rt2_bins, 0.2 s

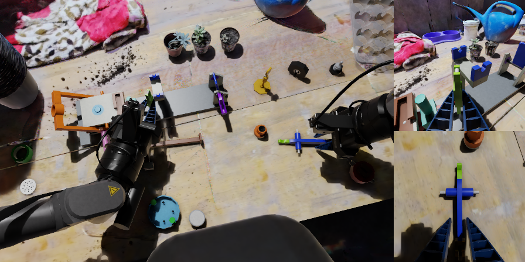R 311 -369 21, 8 35 -93, 98 -22 0, 25. L 484 42 78, 86 -44 -26, -46 -89 0, 12. Camera 144 -7 841, 30 -6 -95, -21 -98 0

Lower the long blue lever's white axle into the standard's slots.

0 128 127 128 153 121 127 189 128 128 128 128 128 128 255
